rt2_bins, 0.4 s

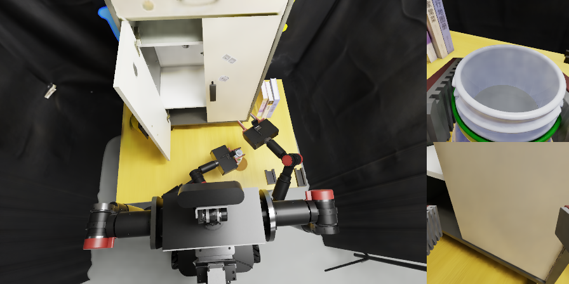R 461 -195 373, 84 48 -26, 49 -87 -1, 70. L 348 -176 201, 41 -87 -27, -90 -43 -1, 37. Camera -27 -1 1346, 36 -2 -93, -7 -100 0

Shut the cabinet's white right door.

0 128 129 126 128 129 129 0 123 109 124 128 126 123 135
